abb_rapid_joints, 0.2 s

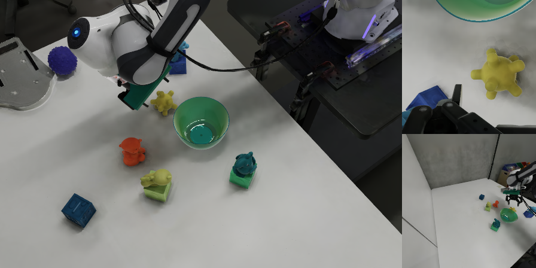R joints -2 56 -14 -86 9 113 64, 555 -153 88, -44 4 -90, 89 15 -43, 84. Camera 858 491 1042, -29 -42 -86, -82 58 0
MoveAbsJ [-2.2,55.7,-14.2,-85.9,9.2,113.5,64.1], vmax, fine, tool0;
g_MoveTo 84.2;

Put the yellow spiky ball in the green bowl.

MoveAbsJ [-2.1,55.5,-14.2,-86.4,9.1,113.9,63.9], vmax, fine, tool0;
g_MoveTo 83.7;
